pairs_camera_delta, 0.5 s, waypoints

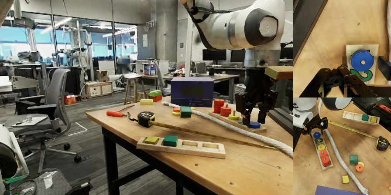R 335 76 583, 3 98 21, -95 9 -29, 51. Camera 233, -2 -98 -21

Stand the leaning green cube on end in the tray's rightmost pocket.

position x=-40 y=-43 z=+12 rotation rx=-6.6 ry=-9.2 rz=-8.2 grip=+3
